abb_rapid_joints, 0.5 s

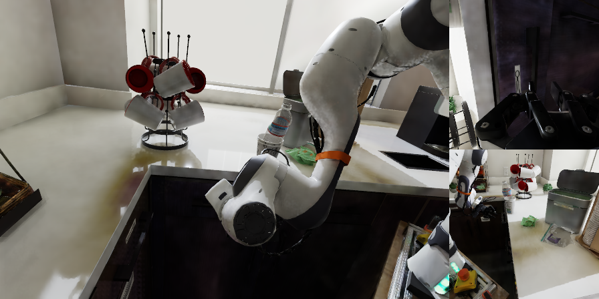R joints 7 43 38 -120 -93 103 62, 506 240 -81, 58 -55 -60, -44 41 -80, 32. Camera 172 682 369, 60 -69 -41, -71 -69 12
MoveAbsJ [7.4,43.3,37.6,-120.3,-93.0,103.1,61.8], vmax, fine, tool0;
g_MoveTo 32.4;

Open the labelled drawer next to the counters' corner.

MoveAbsJ [8.2,43.2,37.2,-119.9,-93.4,101.8,62.0], vmax, fine, tool0;
g_MoveTo 31.9;
